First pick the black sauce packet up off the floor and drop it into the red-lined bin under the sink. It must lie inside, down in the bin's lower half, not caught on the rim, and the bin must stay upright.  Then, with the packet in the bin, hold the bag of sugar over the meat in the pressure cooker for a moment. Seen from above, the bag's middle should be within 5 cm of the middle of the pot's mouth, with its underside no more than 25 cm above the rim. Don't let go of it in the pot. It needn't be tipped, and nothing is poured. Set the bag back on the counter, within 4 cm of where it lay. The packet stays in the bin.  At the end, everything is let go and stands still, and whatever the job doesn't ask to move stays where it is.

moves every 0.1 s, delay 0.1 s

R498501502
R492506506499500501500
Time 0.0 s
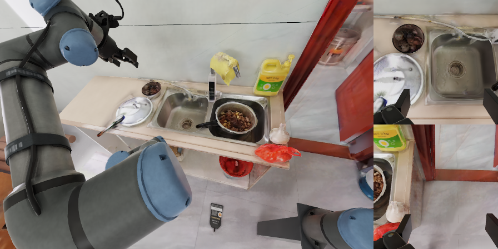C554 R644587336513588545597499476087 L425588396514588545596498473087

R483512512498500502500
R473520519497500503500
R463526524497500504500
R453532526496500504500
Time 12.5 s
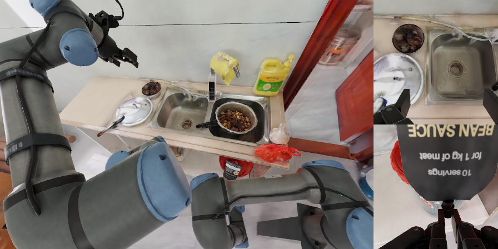C554 R537801325536564568588500452011 L425588396514588545596498473087

R528513565
R538510569
R540506560501500500490
R531503540
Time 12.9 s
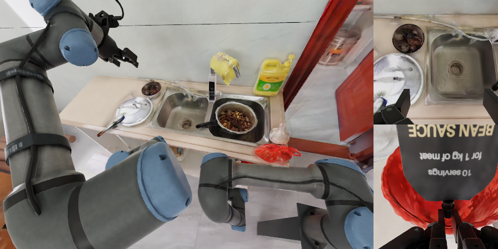C554 R547805347536565567588500452011 L425588396514588545596498473087

R516501518
R504501505
hold
hold
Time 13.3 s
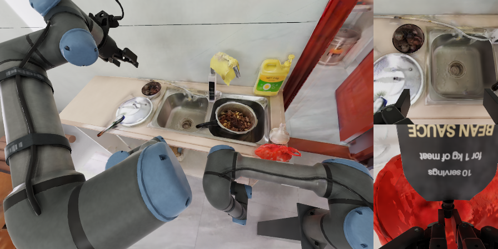C554 R553806354536565567588500452011 L425588396514588545596498473087

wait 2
R500500500501500500540
R500499500501500500540
R500499500500500500540
R500499500500500500540
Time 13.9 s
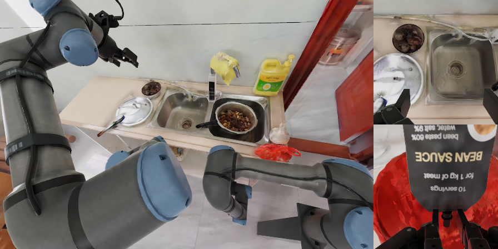C554 R553806354536564568588500452031 L425588396514588545596498473087

R499499500500500500540
R499499500500500500536
R500500500500500500523
R500500500500500500510
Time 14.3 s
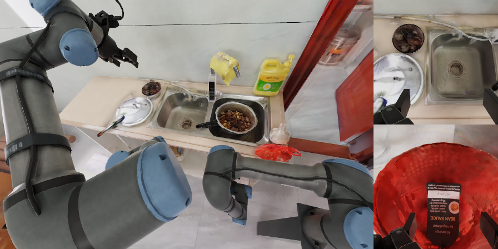C554 R553806354536564567588500452077 L425588396514588545596498473087

hold
hold
hold
R496491490
R493481480499500500500
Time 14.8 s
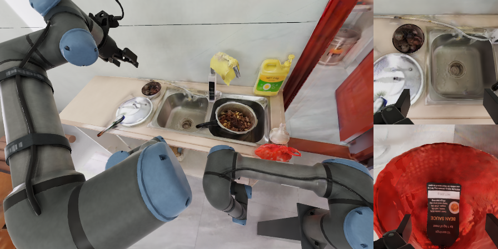C554 R553805354536564567588500452087 L425588396514588545596498473087

R487467466498500501500
R484460460497500502500
R482456455497500502500
R482456455497500502500
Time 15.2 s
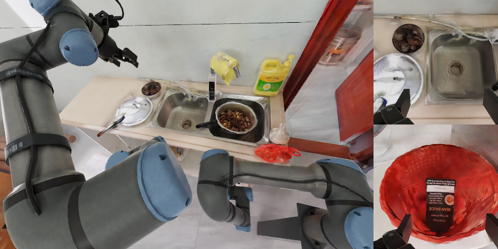C554 R549794341536566566588500453087 L425588396514588545596498473087

R482456455497500502500
R482456455497500502500
R483456456497500502500
R484454456497500501500
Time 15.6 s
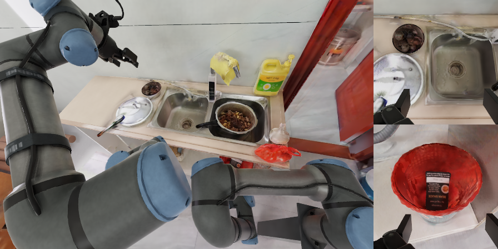C554 R543778325534570563588500453087 L425588396514588545596498473087

R486451459497500502500
R488449461497500502500
R492446466497500502500
R494444469497500502500
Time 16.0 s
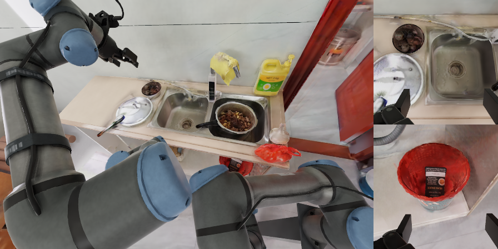C554 R539762312533572561588500453087 L425588396514588545596498473087

R497441474497500502500
R499440477497500502500
R503438483497500502500
R505437487496500502500
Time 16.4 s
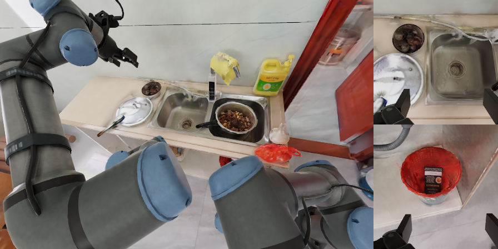C554 R537741302531575558588499453087 L425588396514588545596498473087

R508436492496500502500
R510437495497500502500
R513437499497500502500
R514438501497500502500
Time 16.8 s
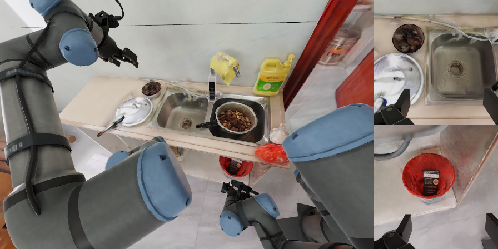C554 R541715298530578555588499453087 L425588396514588545596498473087

R516438504497499502500
R519439506497499502500
R522441511497499502500
R525442513497500501500
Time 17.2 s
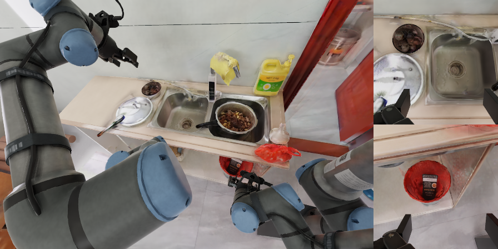C554 R547692299527581552589500454087 L425588396514588545596498473087

R528445517497500501500
R530447519497499502500
R533451524497499502500
R535453526
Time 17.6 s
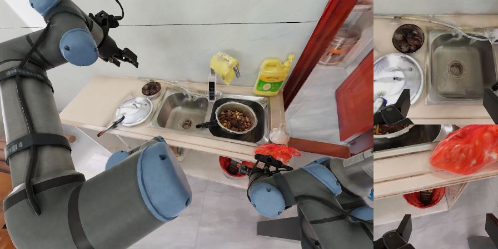C554 R558672306526583549589499455087 L425588396514588545596498473087

R538457530498500501500
R539460531498499502500
R541462533498499502500
R541462533498499501500
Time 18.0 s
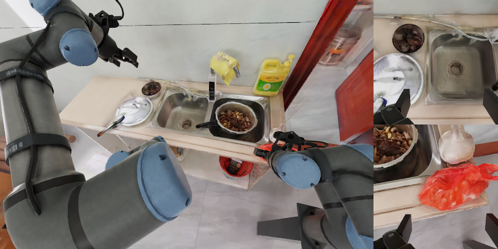C554 R572657317524585547590499456087 L425588396514588545596498473087

R542463534498499501500
R541463534
R526476521
R510489509
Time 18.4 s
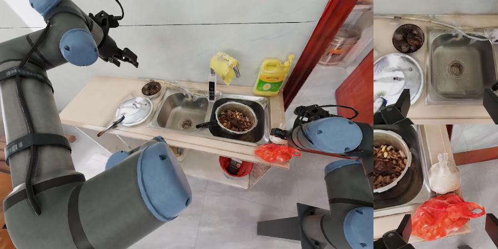C554 R586644328522586545590499457087 L425588396514588545596498473087

hold
hold
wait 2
R499501501
R498504504499500500500
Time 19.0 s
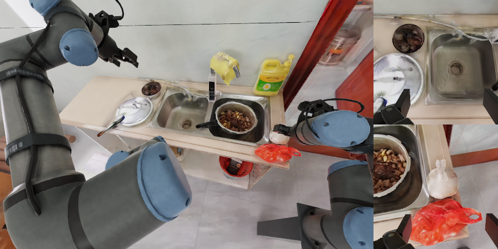C554 R588642330522586545590500457087 L425588396514588545596498473087

R496508508
R495514512498499500500
R493518516
R495522521498498501500
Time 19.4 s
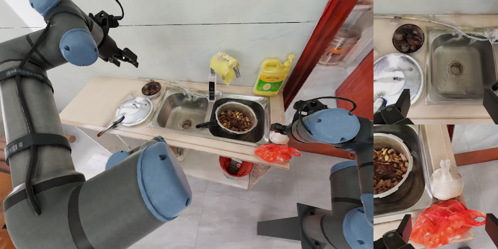C554 R586645333521587544590500457087 L425588396514588545596498473087

R497526524
R501529526499498500500
R504531527499498500500
R509532528
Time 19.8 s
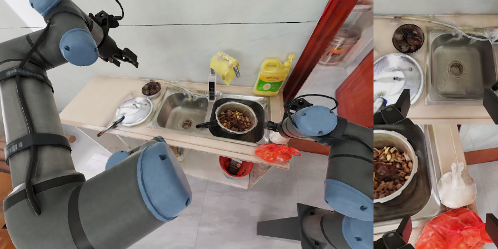C554 R585654342520588544591500459087 L425588396514588545596498473087

R514533527500498500500
R518533525500498500500
R522531522501497500500
R524528519
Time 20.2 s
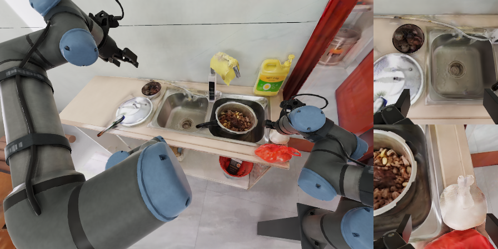C554 R589666352518588544592501462087 L425588396514588545596498473087

R524526516501498499500
R522522513
R520518509501498499500
R516513505
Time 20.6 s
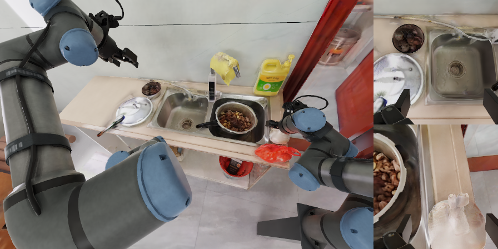C554 R598675358517587546593500464087 L425588396514588545596498473087

R510509502
R504504500
hold
hold
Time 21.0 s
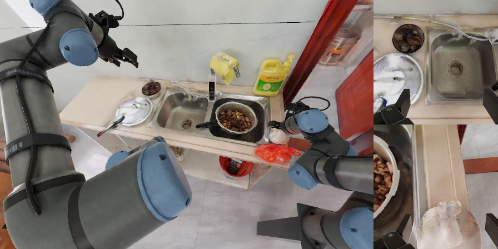C554 R601677359517587547594500465087 L425588396514588545596498473087

hold
hold
R500500500500500500460
R500500500500500500460
R500500500500500500460
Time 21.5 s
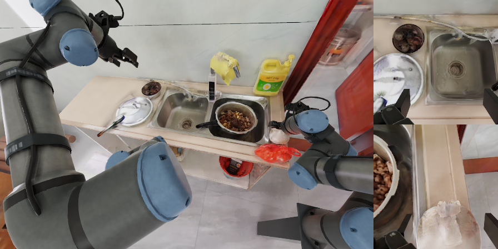C554 R601677359517587547594500465076 L425588396514588545596498473087

R500500500500500500460
R500500500500500500460
R500500500500500500460
R500500500500500500461
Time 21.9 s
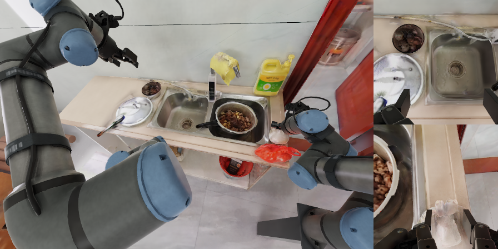C554 R601677359517587547594500465039 L425588396514588545596498473087

R500500500500500500461
R500493500500500500461
R500486500
R498473501
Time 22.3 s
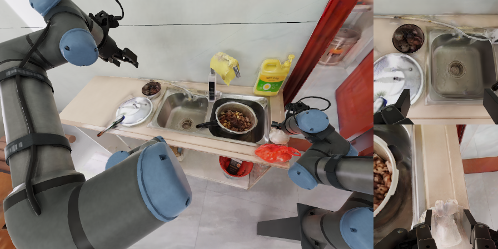C554 R601676359518587546594500465039 L425588396514588545596498473087

R496466502
R496474502
R497489502
hold
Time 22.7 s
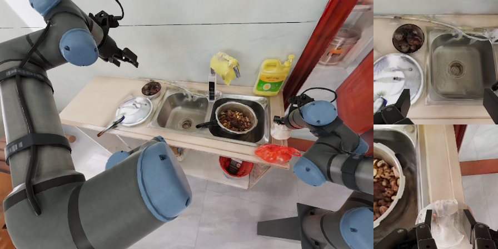C554 R600667359517587546594500465039 L425588396514588545596498473087

hold
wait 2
R495498507501499499490
R481495523503497499490
R461493545506494498490
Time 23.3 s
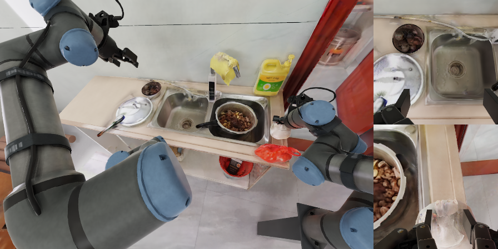C554 R599667361518586547594500465039 L425588396514588545596498473087

R441494564509491498490
R428500573511490497490
R422508574512489497490
R422516568511490497490
